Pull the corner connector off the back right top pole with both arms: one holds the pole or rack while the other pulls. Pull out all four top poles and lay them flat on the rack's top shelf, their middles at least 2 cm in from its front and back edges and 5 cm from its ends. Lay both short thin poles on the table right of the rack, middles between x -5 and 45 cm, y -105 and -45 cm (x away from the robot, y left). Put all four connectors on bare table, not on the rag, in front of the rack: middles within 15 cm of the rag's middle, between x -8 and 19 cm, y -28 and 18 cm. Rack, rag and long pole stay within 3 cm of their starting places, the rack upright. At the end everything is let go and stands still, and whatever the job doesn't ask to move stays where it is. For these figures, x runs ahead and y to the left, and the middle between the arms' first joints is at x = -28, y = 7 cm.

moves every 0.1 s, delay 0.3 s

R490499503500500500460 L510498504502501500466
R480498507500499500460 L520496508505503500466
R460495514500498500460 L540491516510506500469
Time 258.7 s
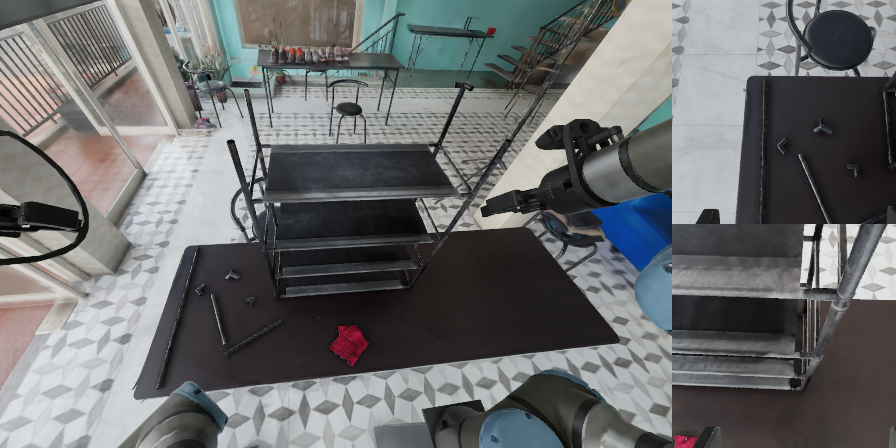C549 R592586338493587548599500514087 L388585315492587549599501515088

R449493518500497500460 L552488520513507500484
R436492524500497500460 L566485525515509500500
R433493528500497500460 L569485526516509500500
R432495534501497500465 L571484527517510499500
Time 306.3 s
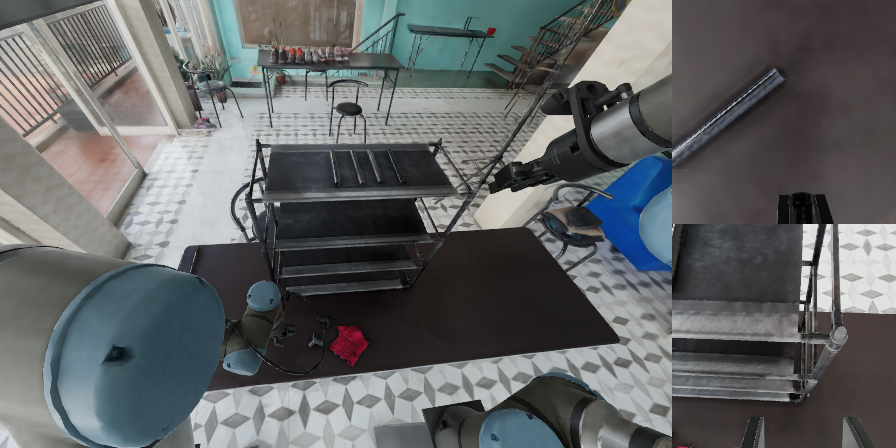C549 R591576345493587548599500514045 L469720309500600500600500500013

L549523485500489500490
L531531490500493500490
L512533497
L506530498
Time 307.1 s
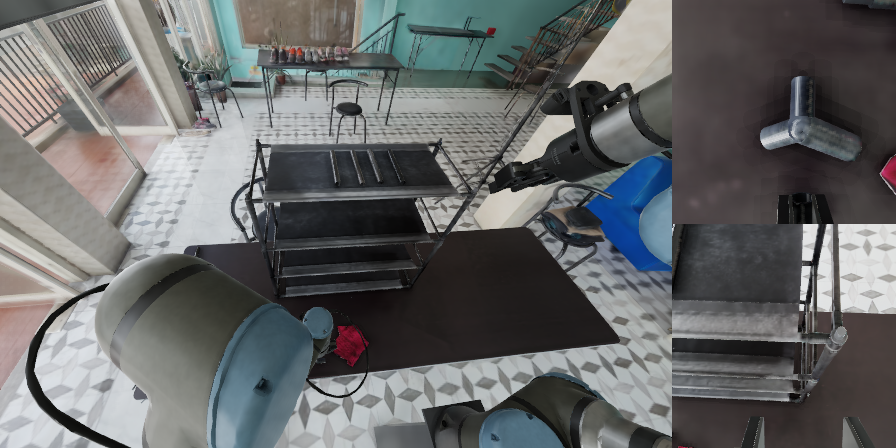C549 R591576345493587548599500514045 L496735300499600500598501521013

hold
hold
L501499500500500499532
L501499500500500500532
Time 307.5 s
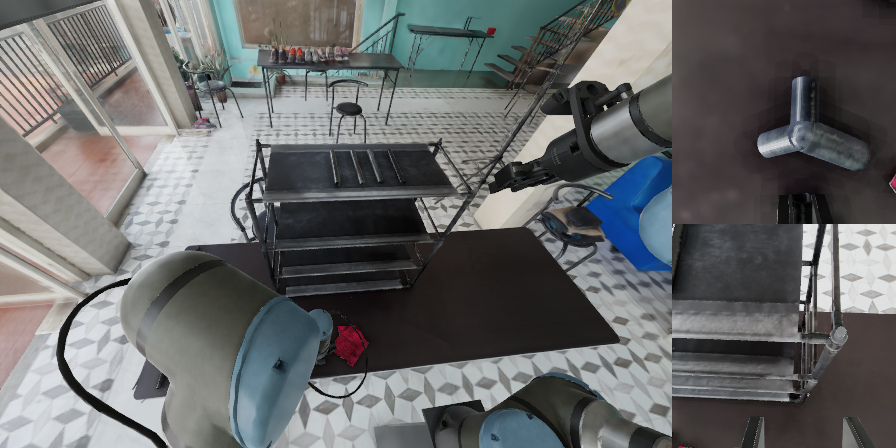C549 R591576345493587548599500514045 L496736300499600500598501521013

L500498500500500500531
L500498500500500500520
L498488501500500499508
L496480501
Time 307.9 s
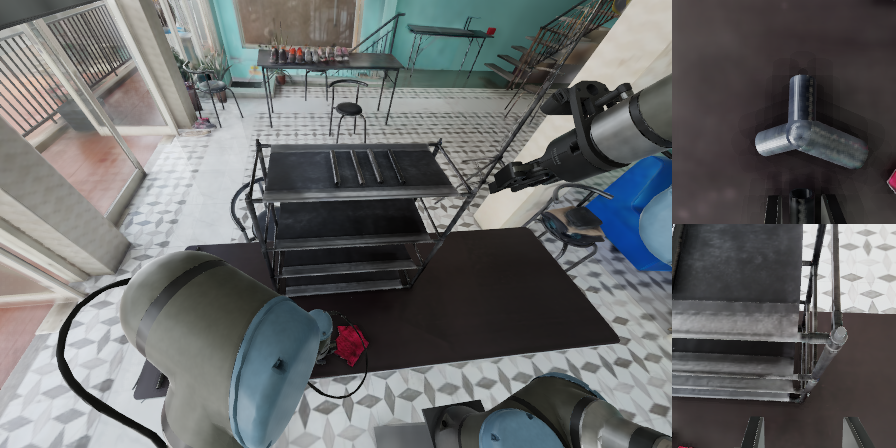C549 R591576345493587548599500514045 L497736300499600500598501521037

L487465504500496500500
L480457506500492500500
L462463513500481500500
L449476517500472500500
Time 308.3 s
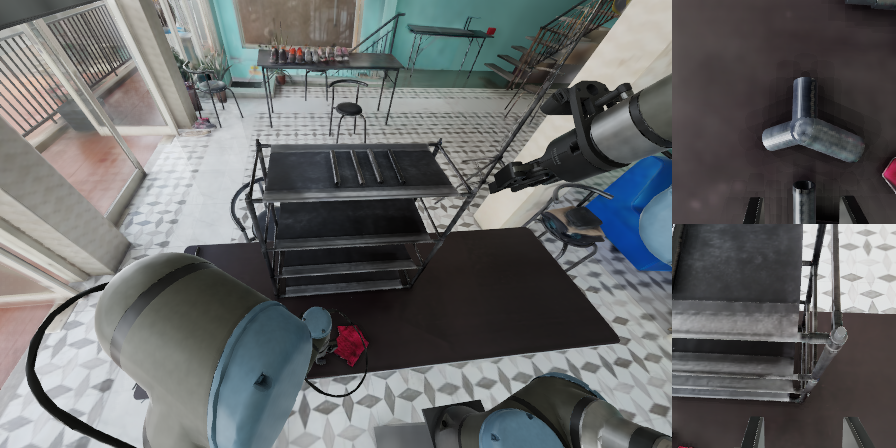C549 R591576345493587548599500514045 L495730300500600499598500521044

L437489521500463500500
L434492522500461500500
L433494526500459500500
L434495528500460500500
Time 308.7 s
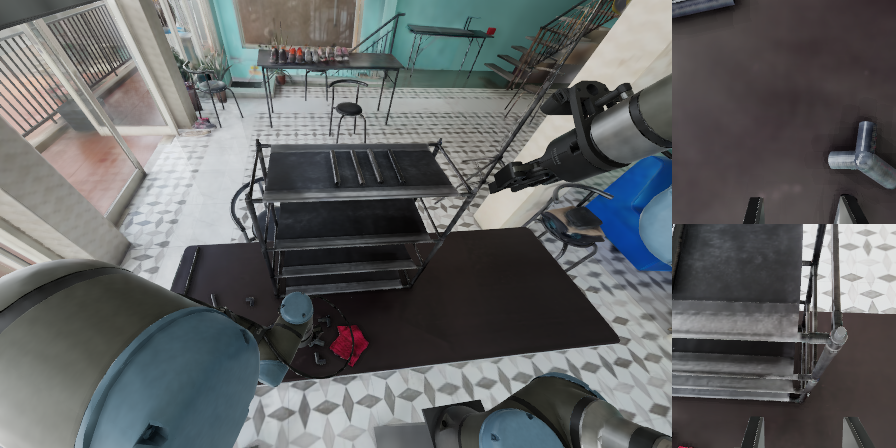C549 R591576345493587548599500514045 L478719306500600500586500551044

L437495534501460500500
L439495537500461500500
L450494549500464500500
L458495557500466500500
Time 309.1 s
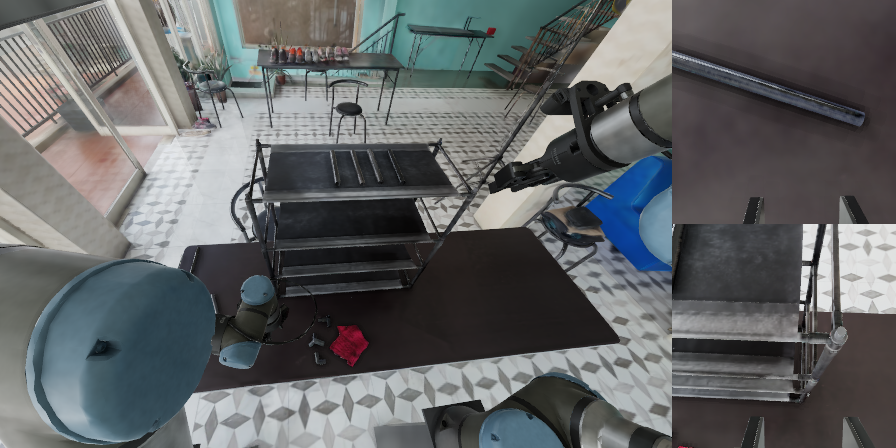C549 R591576345493587548599500514045 L454718317500600500550500587044

L472496559500472500500
L480497556500476500500
L489498542500484500500
L492499530500488500500
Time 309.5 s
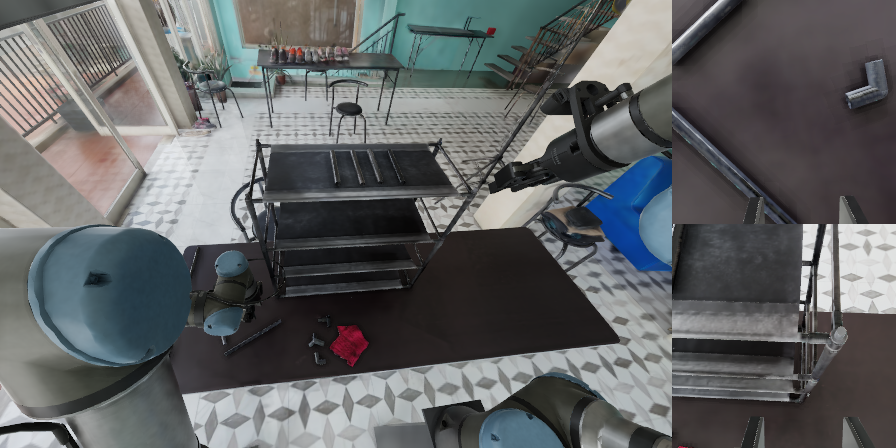C549 R591576345493587548599500514045 L438716336500600500508500600044

L496500513500495500500
L498500506
hold
hold
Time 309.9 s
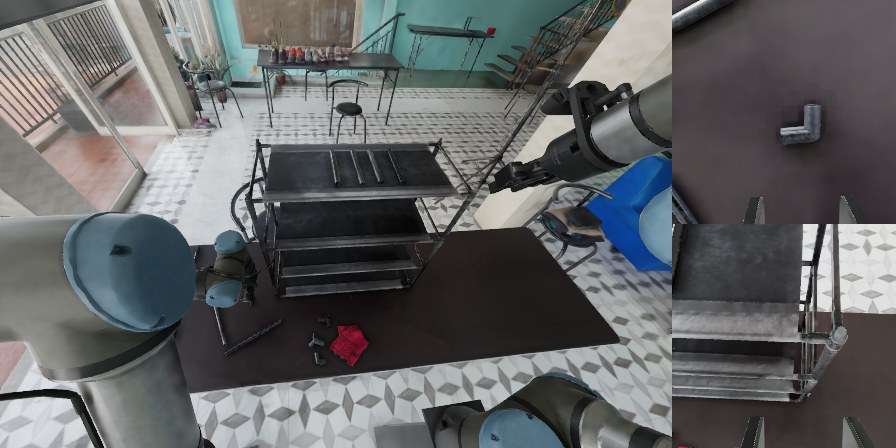C549 R591576345493587548599500514045 L435715349500600500491500600044

hold
L496510499500500499518
L492519499500500499518
L485537498500500500516
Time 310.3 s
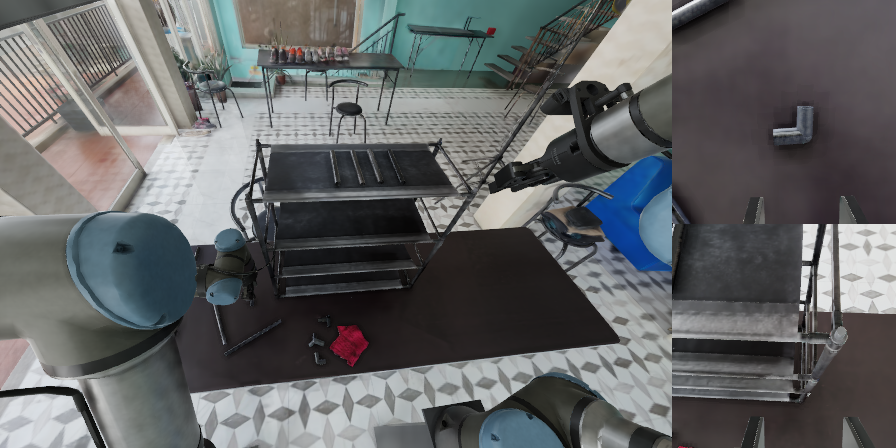C549 R591576345493587548599500514045 L435715349500600500492500600044

L482547499
L487547498
L494537500
L499523501
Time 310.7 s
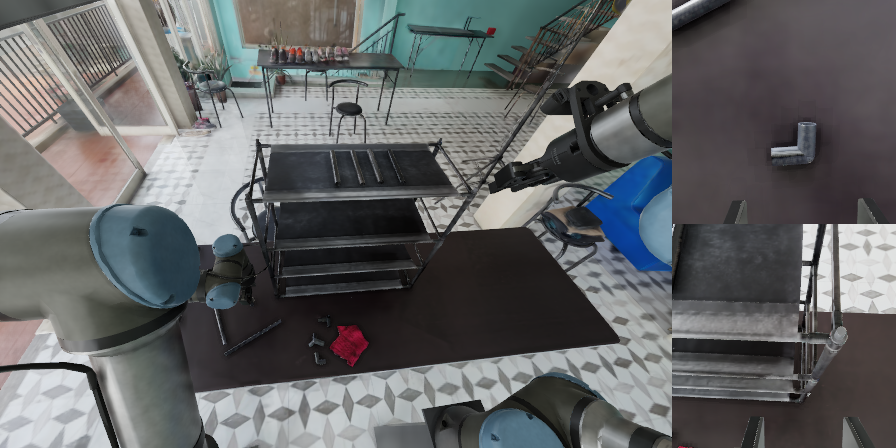C549 R591576345493587548599500514045 L430726349500600500492500600062

L499515501
L500506501
L500503501
hold
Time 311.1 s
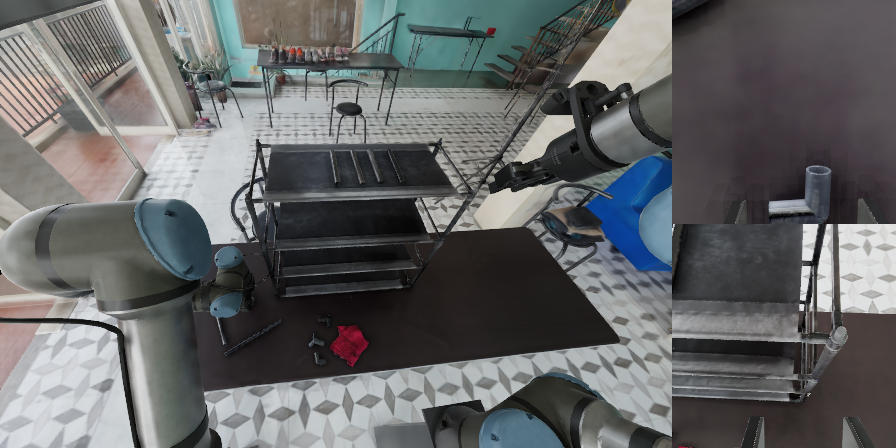C549 R591576345493587548599500514045 L429737348500600500492500600062

hold
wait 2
L499499500500500500460
L499499500500500500460
L499499500500500500460
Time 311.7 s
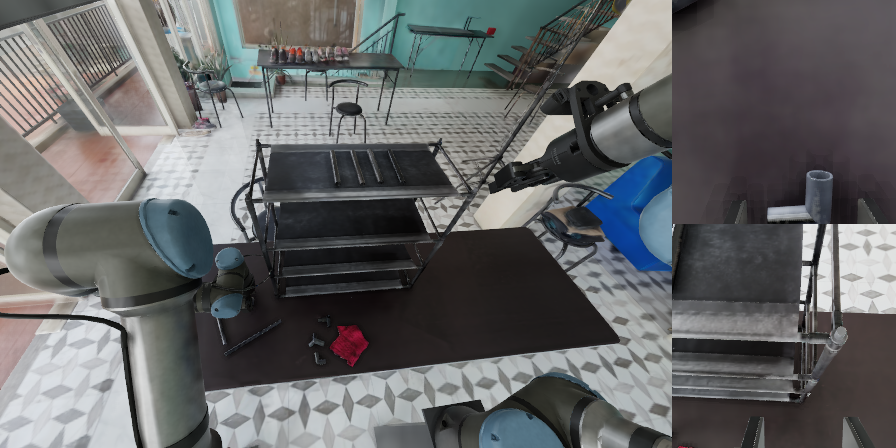C549 R591576345493587548599500514045 L429738349500600500492500600062

L499499500500500500460
L499499500500500500467
L499499500500500500467
L500500499500500500467
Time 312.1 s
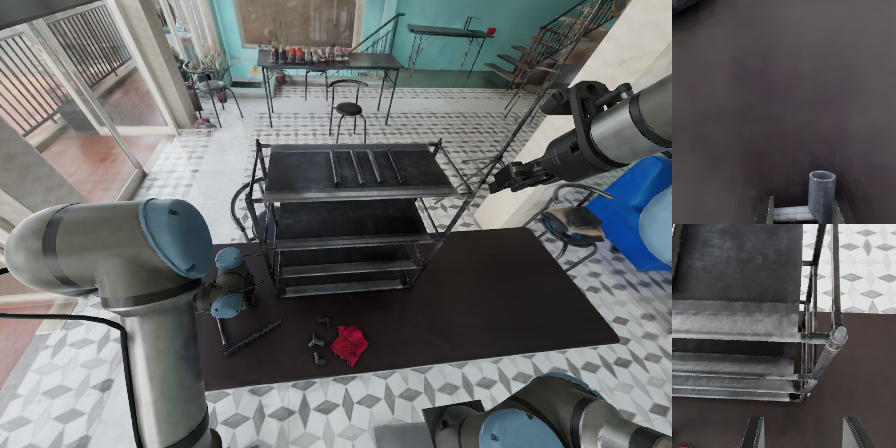C549 R591576345493587548599500514045 L429738349500600500492500600033

hold
hold
hold
hold
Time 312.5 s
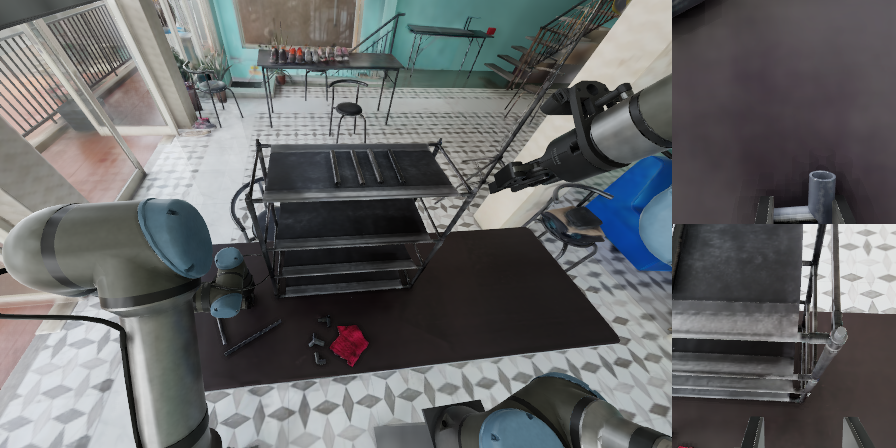C549 R591576345493587548599500514045 L429737348500600500492500600033

L501489497
L502479494
L510463482
L519455472
L536462459
L547475452
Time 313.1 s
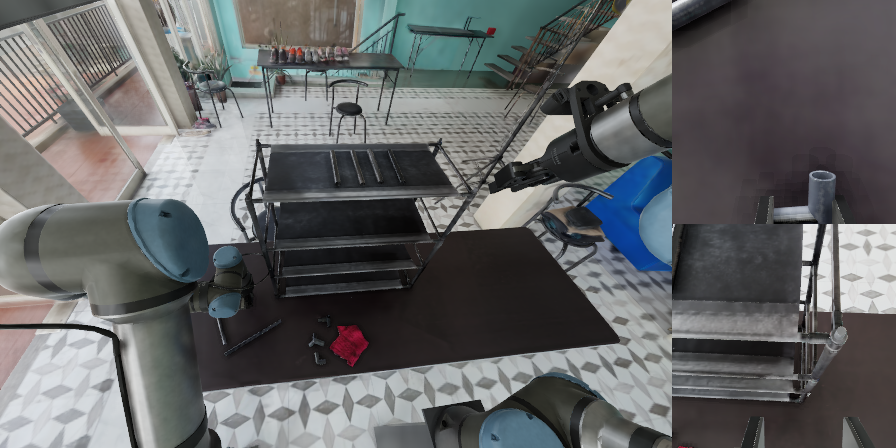C549 R591576345493587548599500514045 L429731346500600500492500600033

L561490455
L567493464
L575497480
L577498489
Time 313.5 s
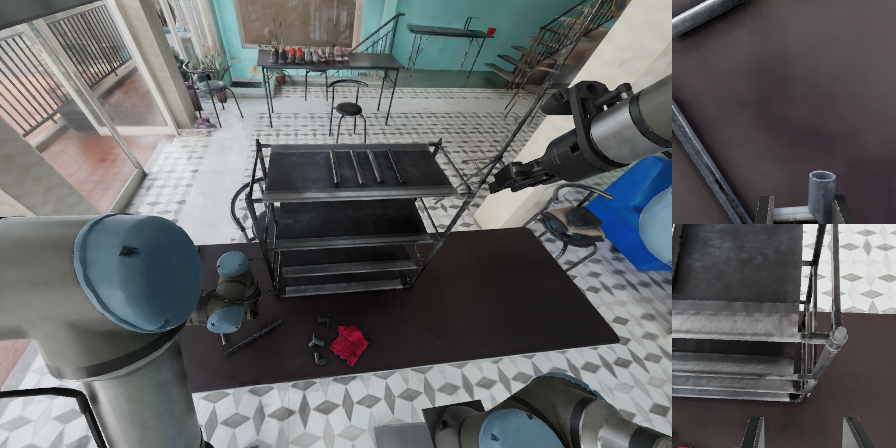C549 R591576345493587548599500514045 L445720330500600500492500600033

L579500499
L578501501
L578501506
L578501508
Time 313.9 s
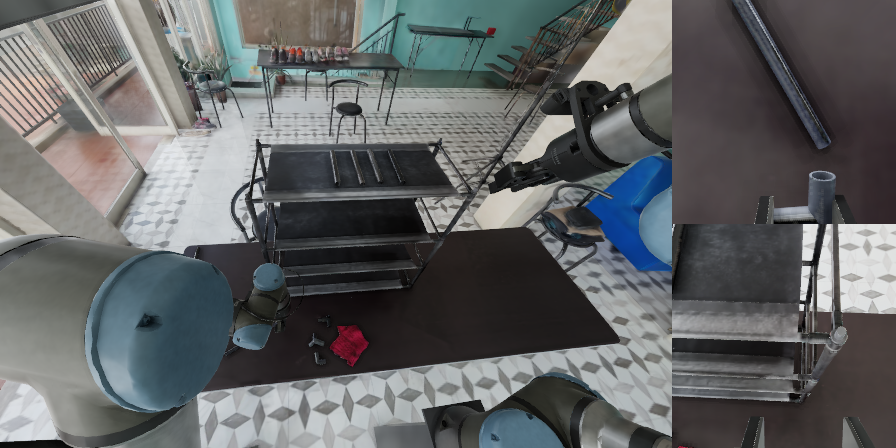C549 R591576345493587548599500514045 L473719324500600500492500600033

L578502509
L579502508
L579503506
L578504505
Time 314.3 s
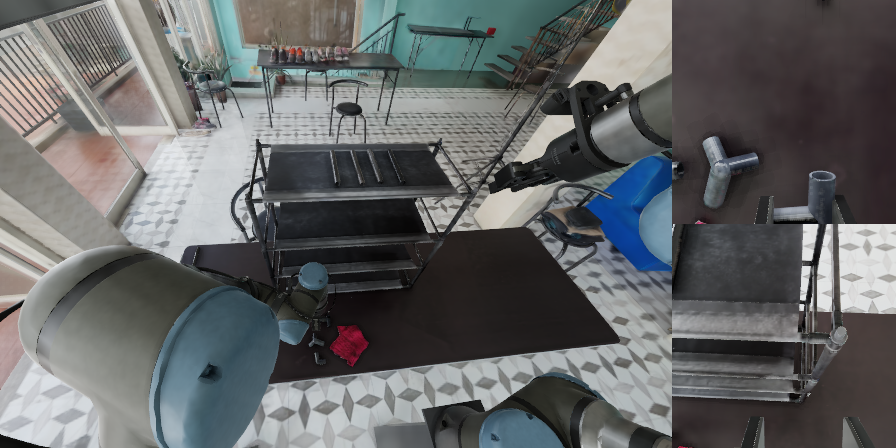C549 R591576345493587548599500514045 L501719327500600500492500600033

L576508503
L574512502
L554524501
L535533500
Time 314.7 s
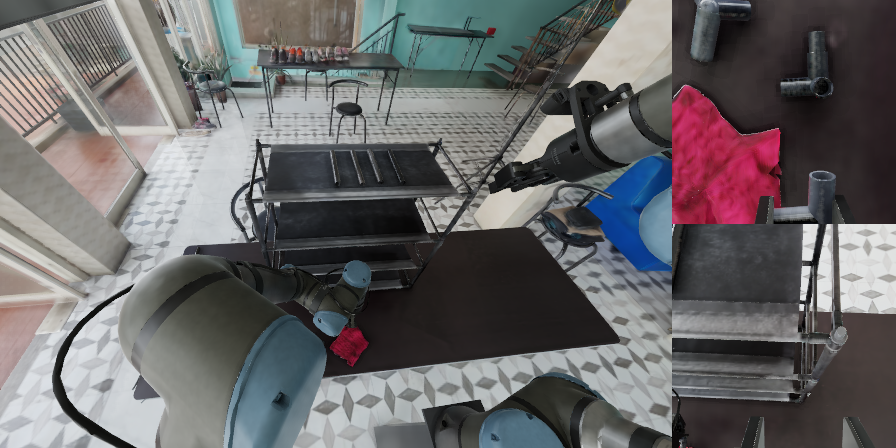C549 R591576345493587548599500514045 L530720329500600500492500600033

L513535499
L507531499
L501522499
L501516500
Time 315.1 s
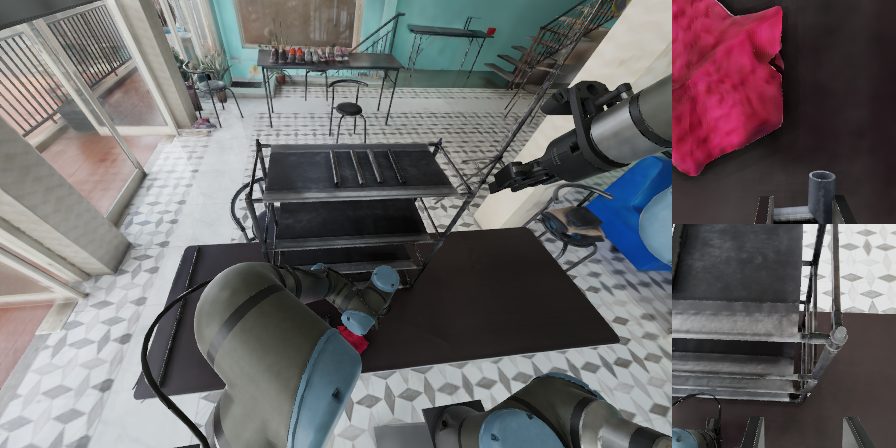C549 R591576345493587548599500514045 L546730330500600500492500600033

L501507499
L501504499
hold
hold
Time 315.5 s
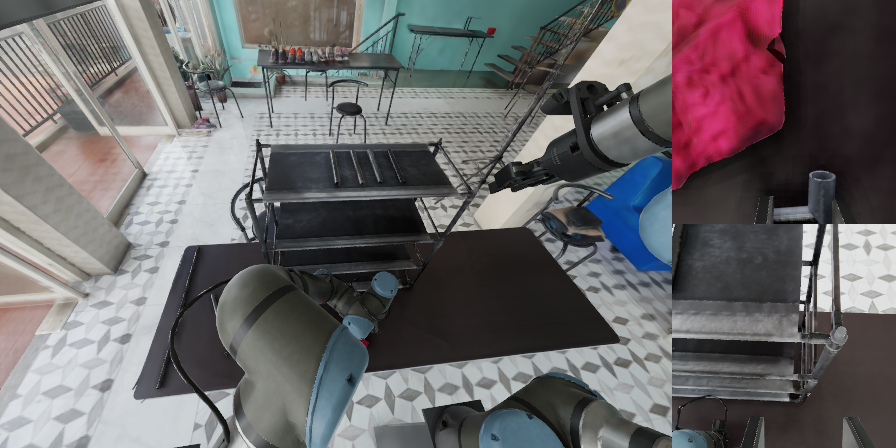C549 R591576345493587548599500514045 L546736330500600500492500600033

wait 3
L500500500500500500520
L500499500500500500520
L500498500500500500520
L500498500500500500512
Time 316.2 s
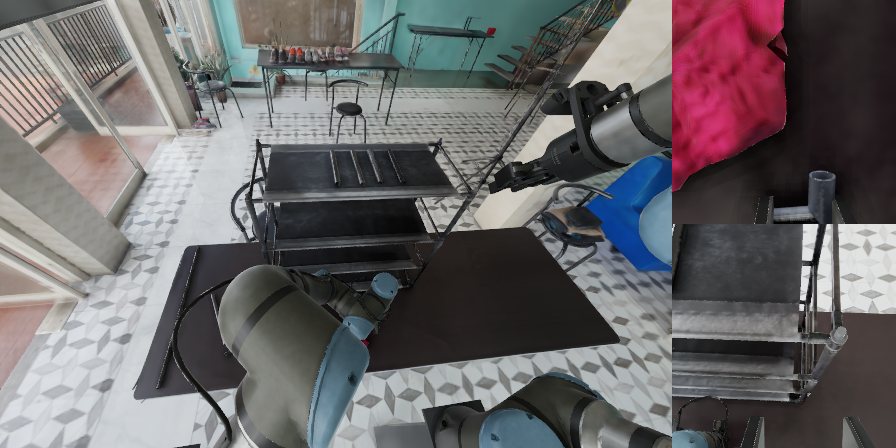C549 R591576345493587548599500514045 L546737329500600500492500600033

L497488499
L494477499
L480461495500506500500
L468454493500512501500
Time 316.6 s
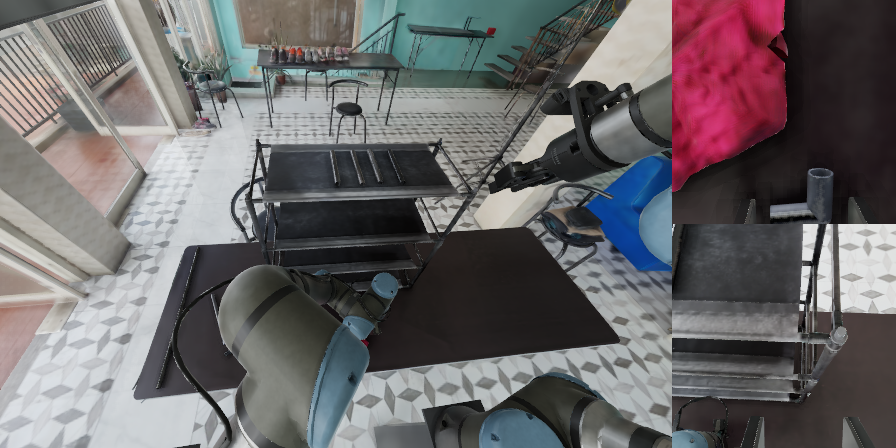C549 R591576345493587548599500514045 L546736329500600500492500600053

L448461488501527502500
L436475486501537504500
L425487485502546504500
L425489486502548505500
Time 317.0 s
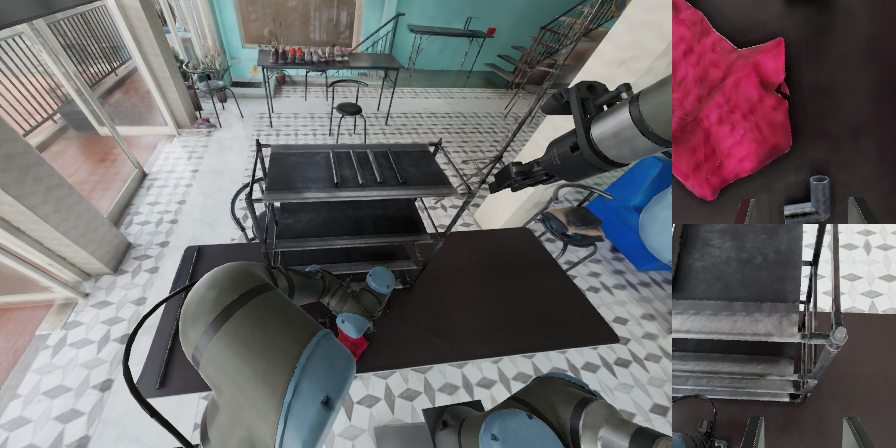C549 R591576345493587548599500514045 L536721327499600500507500600053

L424492488503549504500
L425492490503549504500
L427492491504547503500
L430492491504546502500
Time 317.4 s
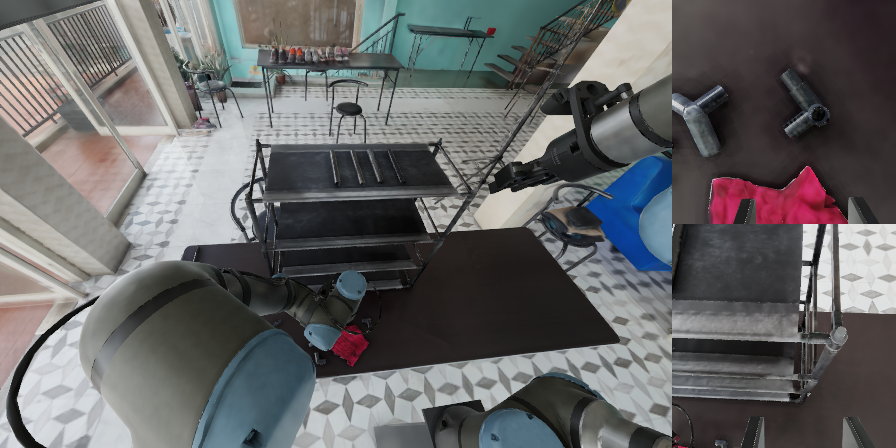C549 R591576345493587548599500514045 L508718321494600505563500578053

L434493491504544502500
L436493491504543501500
L439493491505541501500
L441494491504540500500
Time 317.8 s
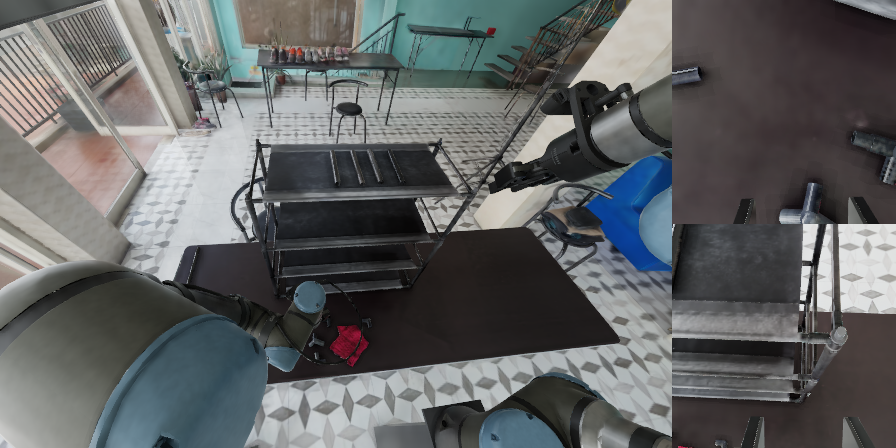C549 R591576345493587548599500514045 L482715318497599513596499529053

L444494492504539499500
L445494492503538499500
L447494492504536498500
L449495491503535499500
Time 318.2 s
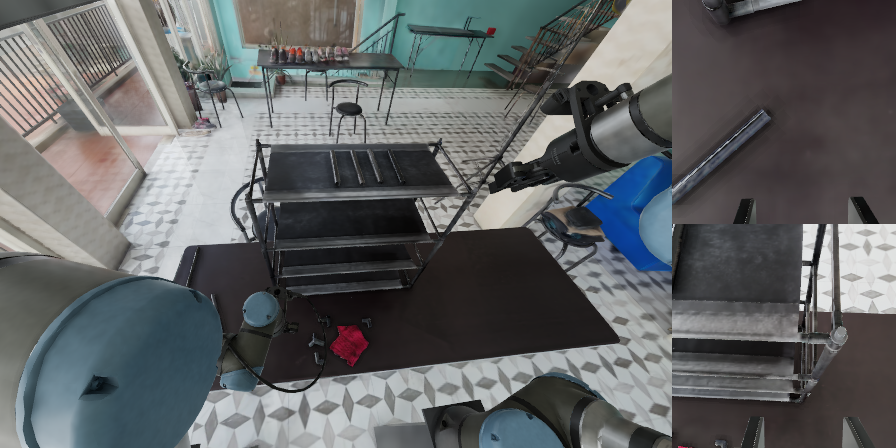C549 R591576345493587548599500514045 L460713315505598517597499477053

L451495492503534498500
L451495492503533498500
L460496493503526498500
L469497494502521499500
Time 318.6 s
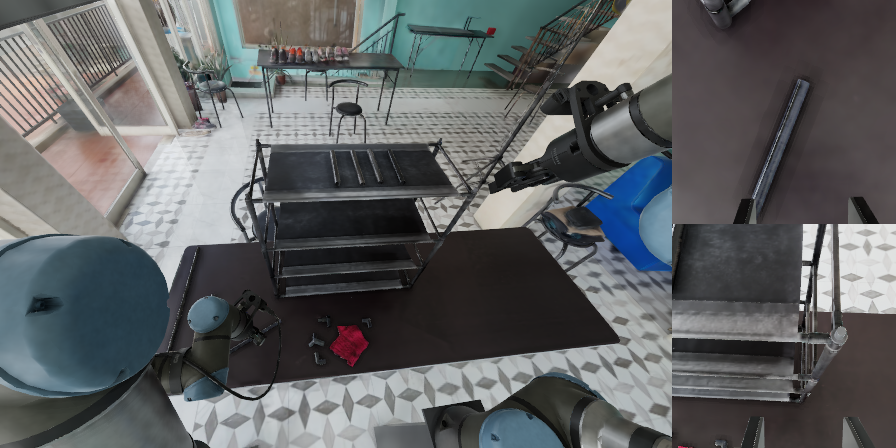C549 R591576345493587548599500514045 L441711312515597517577499436053

L485498496501511500500
L494499499500504500500
hold
hold
